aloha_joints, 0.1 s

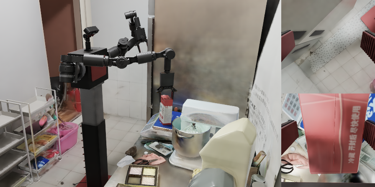R joints 2 89 96 -15 9 100 -99, 581 -55 283, -1 0 -100, 83 56 0, 84. L joints 24 -13 -93 -113 -133 124 -20, 214 534 517, 27 -1 -96, -67 -72 -18, 86. Camera 975 -1680 951, -32 88 -34, 94 34 0
[0.419, -0.221, -1.628, -1.977, -2.318, 2.158, -0.342, 1.00, 0.033, 1.559, 1.684, -0.254, 0.161, 1.742, -1.733, 0.99]

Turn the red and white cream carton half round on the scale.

[0.419, -0.221, -1.628, -1.977, -2.318, 2.158, -0.342, 1.00, 0.076, 1.556, 1.778, -0.239, 0.068, 1.760, -1.748, 1.00]
